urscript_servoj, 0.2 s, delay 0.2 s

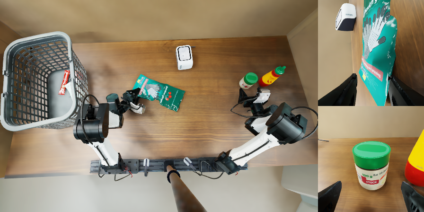R joints -46 128 38 74 -46 -10, 386 -470 46, 98 3 -19, 3 -100 -1, 98. L joints 2 115 27 57 37 100, 391 158 29, 71 -59 -39, -41 12 -91, 45. Camera 43 34 905, 29 1 -96, -2 -100 -2
servoj([-0.8015, 2.2349, 0.6552, 1.2975, -0.8062, -0.1772]) # right
rq_move(10) # right
servoj([0.0333, 2.0046, 0.4720, 0.9968, 0.6511, 1.7465]) # left
rq_move(144) # left

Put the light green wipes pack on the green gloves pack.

servoj([0.1366, 1.7426, 0.3644, 0.7477, 0.6936, 1.8576]) # left
rq_move(142) # left
